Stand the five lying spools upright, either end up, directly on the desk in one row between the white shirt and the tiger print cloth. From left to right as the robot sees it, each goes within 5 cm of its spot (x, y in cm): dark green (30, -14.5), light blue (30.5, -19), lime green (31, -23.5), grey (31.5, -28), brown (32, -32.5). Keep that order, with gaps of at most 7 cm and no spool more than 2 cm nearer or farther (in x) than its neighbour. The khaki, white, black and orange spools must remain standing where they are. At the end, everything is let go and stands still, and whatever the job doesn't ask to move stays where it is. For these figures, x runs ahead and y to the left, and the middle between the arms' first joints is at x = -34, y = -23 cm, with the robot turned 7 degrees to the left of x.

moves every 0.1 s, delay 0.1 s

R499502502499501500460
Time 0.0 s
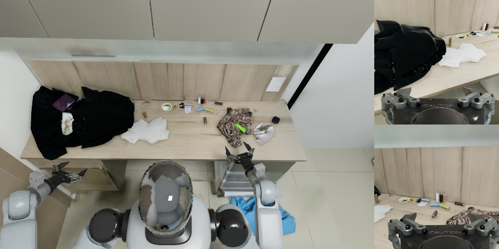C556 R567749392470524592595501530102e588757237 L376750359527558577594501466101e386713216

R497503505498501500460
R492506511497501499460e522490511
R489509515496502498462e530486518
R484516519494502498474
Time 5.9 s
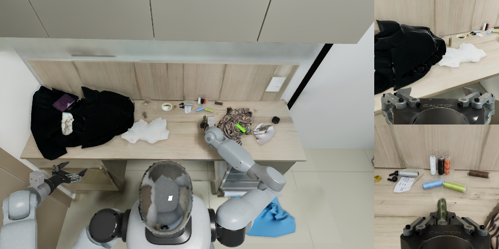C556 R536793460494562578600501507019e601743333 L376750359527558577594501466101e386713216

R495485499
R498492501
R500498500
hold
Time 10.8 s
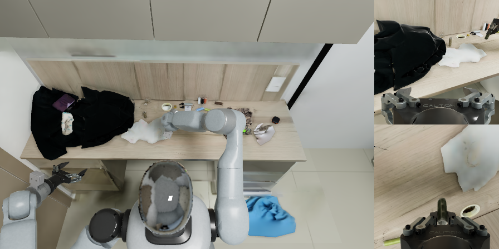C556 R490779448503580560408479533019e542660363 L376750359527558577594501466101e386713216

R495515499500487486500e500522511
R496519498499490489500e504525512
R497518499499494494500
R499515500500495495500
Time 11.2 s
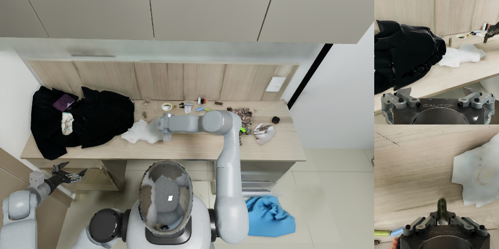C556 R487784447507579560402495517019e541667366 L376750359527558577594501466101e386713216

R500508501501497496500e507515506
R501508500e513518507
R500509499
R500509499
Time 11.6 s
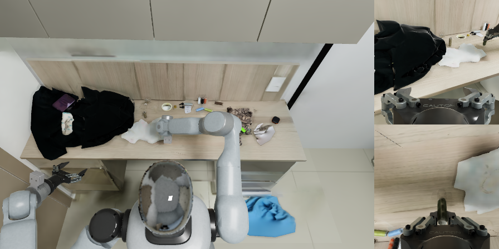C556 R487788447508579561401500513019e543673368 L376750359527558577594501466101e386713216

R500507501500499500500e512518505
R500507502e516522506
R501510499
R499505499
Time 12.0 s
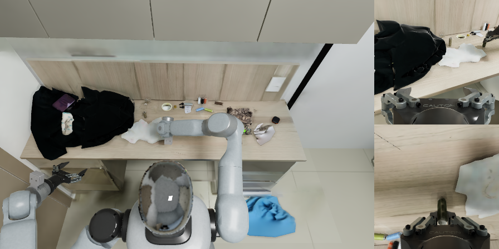C556 R487791447507579561401499512019e547678369 L376750359527558577594501466101e386713216

Re503506501
Re503505501
hold
hold
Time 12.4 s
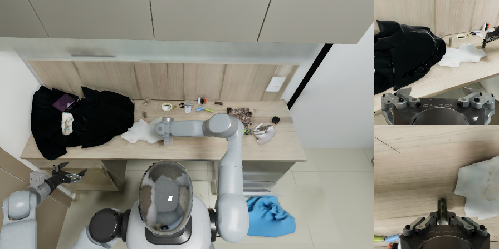C556 R487792447507579561401499512019e548680370 L376750359527558577594501466101e386713216

hold
R501501501500500499515
R501501500500500499515
R500500500500500499512
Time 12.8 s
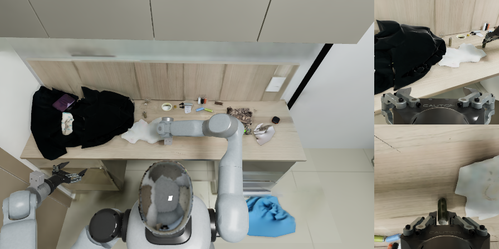C556 R487792447507579561401500513026e547680370 L376750359527558577594501466101e386713216

hold
hold
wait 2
R500496499
R500491497
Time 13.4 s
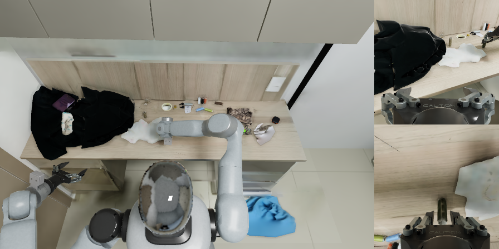C556 R487792447508579561401500513033e548680370 L376750359527558577594501466101e386713216

R499478494500501501500e517499499
R498468492500502503500e523498498
R499466493500507506500
R502466494500511508500
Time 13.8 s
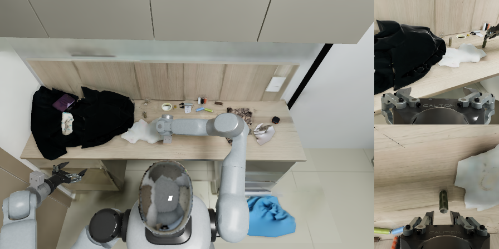C556 R488783445509579561401498516033e553679369 L376750359527558577594501466101e386713216

R507474503500513509500e520504498
R513484510501514509500e521512500
R519496516500515510500
R523500520500516510500
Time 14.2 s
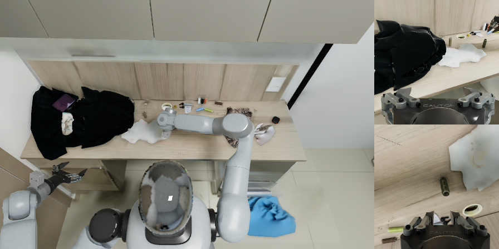C556 R492774447511579560407486535033e560680368 L376750359527558577594501466101e386713216

R527500525501515510500
R526501524501513509500
R521500519500510506500e514515500
R520501519500510506500e512516500
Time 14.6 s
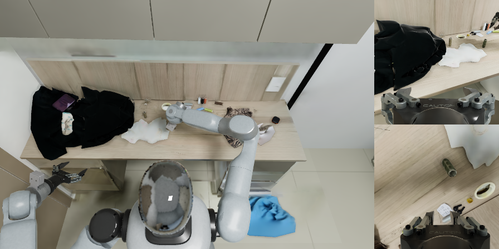C556 R503774455513580558418475552033e566684368 L376750359527558577594501466101e386713216

R523502522500512508500
R523501520501511507500
R522500520501511507500
R523502522500512508500
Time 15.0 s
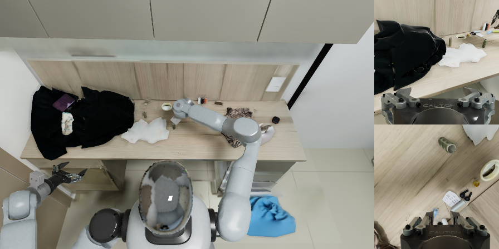C556 R512775463514581557430468563033e570690367 L376750359527558577594501466101e386713216

R521501519500510506500
R519504518501511507500
R517507519501513508500
R515507513500510506500
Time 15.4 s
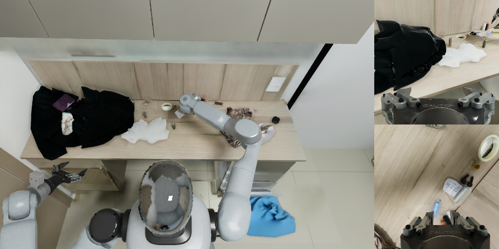C556 R520777470515582556444461573033e571694367 L376750359527558577594501466101e386713216

R510507511500508505500e500516501
R507509511501509506500e498517501
R508512509500509506500
R504508507500506504500
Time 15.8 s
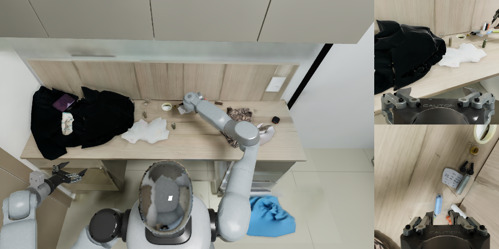C556 R525780475516583554457456579033e570699368 L376750359527558577594501466101e386713216

R502505506500505503500
R501506505500503503500
R501506504501503502500
R502506503500503502500
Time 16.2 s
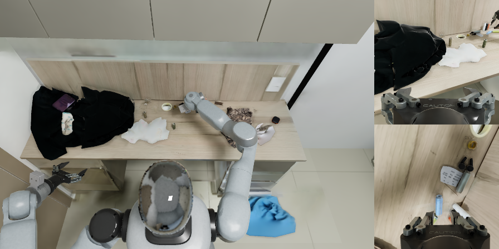C556 R527783477516583553464454581033e569702368 L376750359527558577594501466101e386713216

R500506503500503502500
R500505504500503502500
R499503502
hold
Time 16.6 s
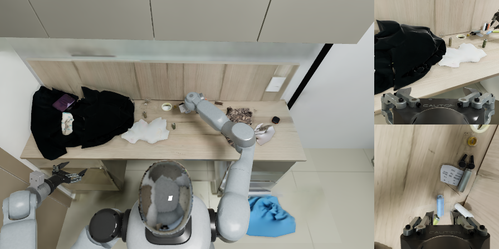C556 R527786478516583553468454583033e568704368 L376750359527558577594501466101e386713216

hold
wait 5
R499506504501499500500
R499512507
R501518508500499500500
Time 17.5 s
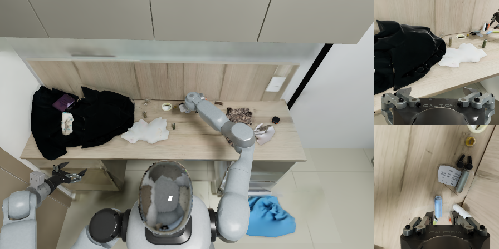C556 R527787479515583554468453582033e567705369 L376750359527558577594501466101e386713216

R502519511
R504517510
R503514509
R503510507
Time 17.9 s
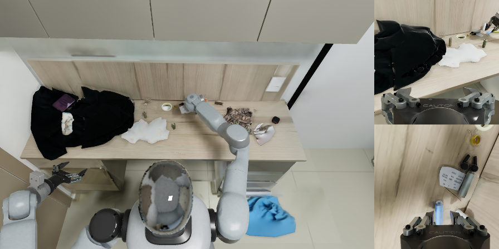C556 R527794483514583554467453582033e563709369 L376750359527558577594501466101e386713216

R503507505
R503505502500499500491
R502504500500499500491
R503505499500500500487
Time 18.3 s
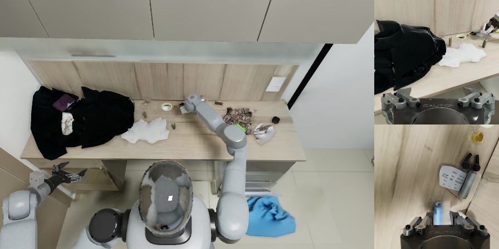C556 R527796485514583554467453582029e560711370 L376750359527558577594501466101e386713216

R501505498500500500491
R501503499500500500488
R501501500500500500491
R501500500500500500494
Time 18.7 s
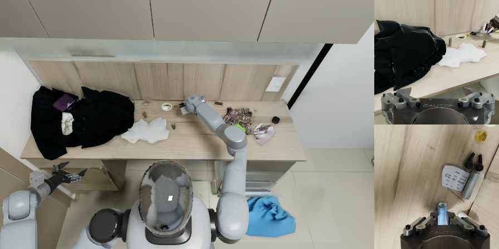C556 R528798485514583554467453582017e561712369 L376750359527558577594501466101e386713216

R501500500500500500494
R501500500500500500494
R500497500500500500504
R499493500
R496486500
R494481501e500496501
R493478501e499495501
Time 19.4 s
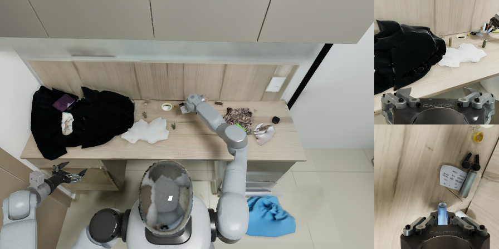C556 R527794485514583554466453582017e561710369 L376750359527558577594501466101e386713216

R493479500
R496486501
R498494501
hold
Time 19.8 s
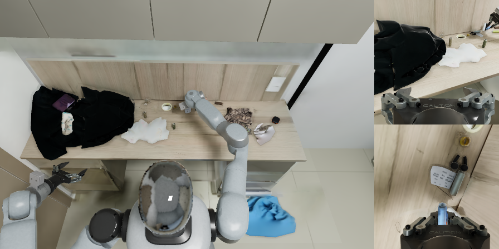C556 R525788485513583554467452581017e562708370 L376750359527558577594501466101e386713216

hold
R499497498499501502500
R498495497499502505500
R497489496500504510500
R495485493500505515500
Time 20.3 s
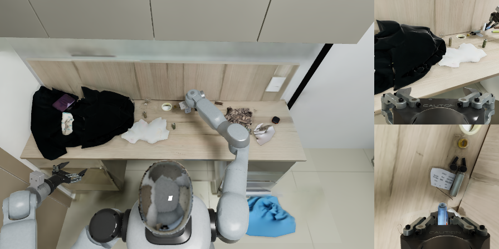C556 R525788484511584553469452582017e562708369 L376750359527558577594501466101e386713216

R492485489499506517500
R490488487499506518500
R486493483499505518500
R487496480498505518500
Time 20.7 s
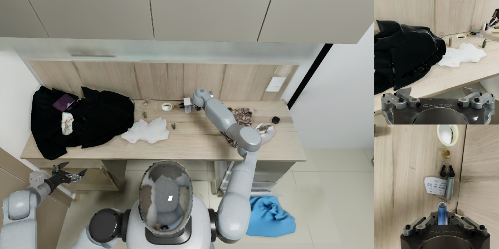C556 R521781479494585553492447584017e575710365 L376750359527558577594501466101e386713216

R485498478498505518500
R486498479499506518500
R486498478499506517500
R485498478499505518500
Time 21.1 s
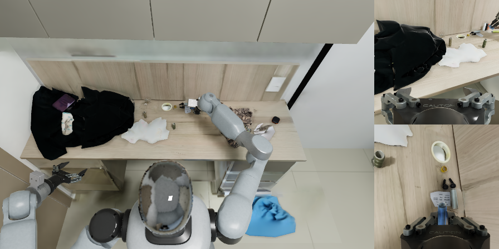C556 R516780471477581553514449585017e586717359 L376750359527558577594501466101e386713216

R484498478499505518500
R487499478498506518500
R486498477498505518500
R487498478499506517500
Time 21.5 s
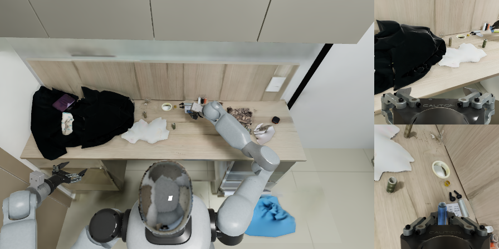C556 R510779463460573555534456583017e593727350 L376750359527558577594501466101e386713216

R487498478499506517500
R486499477498505518500
R488498479498506518500
R488499479498506518500
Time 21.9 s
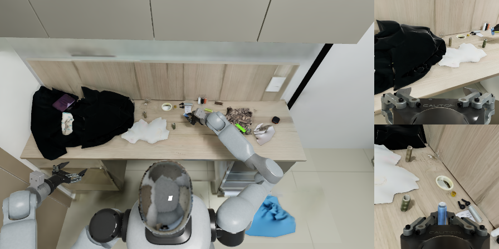C556 R504778455448562559552468579017e598739340 L376750359527558577594501466101e386713216

R488500480499506518500
R491504483499506517500
R492510486498506518500e505517476
R494514489498506518500e504516477
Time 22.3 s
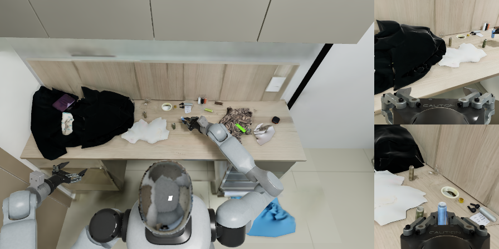C556 R499778449439547564565485574017e599749329 L376750359527558577594501466101e386713216

R499520492498505513500
R499520495499503509500
R500515499499503507500
R501510500499502504500
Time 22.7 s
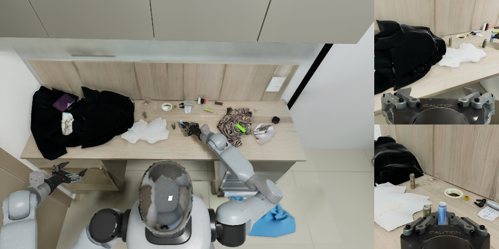C556 R498784446435536567571498570017e599755322 L376750359527558577594501466101e386713216

R500507500
R500506501
R500509500
R500510499
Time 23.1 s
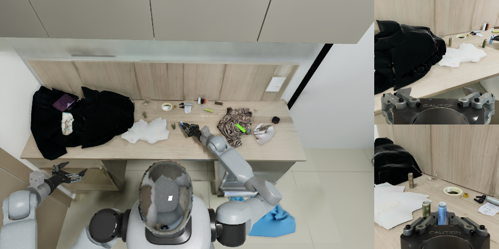C556 R498787446435534568572500569017e598757321 L376750359527558577594501466101e386713216

R500510499499500501500
R499509499
R499507499
R499504499
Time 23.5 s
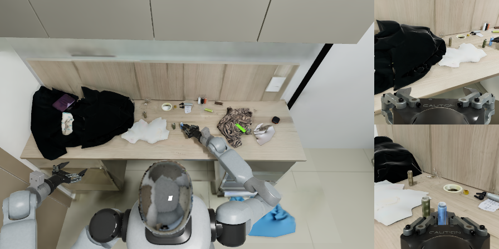C556 R498789446435534568572501569017e598757321 L376750359527558577594501466101e386713216

R500502499
hold
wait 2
R500501500500500500517
R500501500500500500517
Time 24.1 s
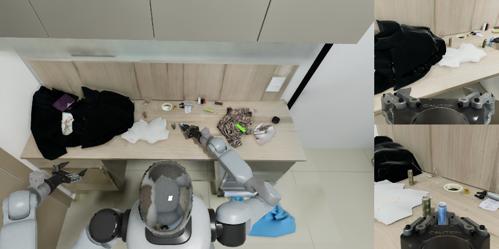C556 R498790446435534568572501569019e598757321 L376750359527558577594501466101e386713216

R500501500500500500513
hold
hold
hold
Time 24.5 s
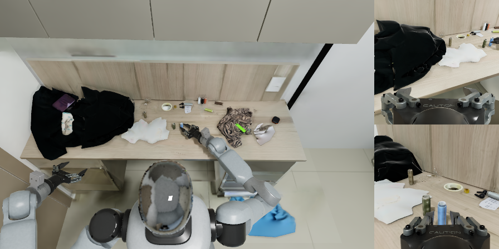C556 R498790446435534568572501569033e598757320 L376750359527558577594501466101e386713216

hold
R501496499
R502492498
R504481497
R507473496500500498500
R511469498501498494500
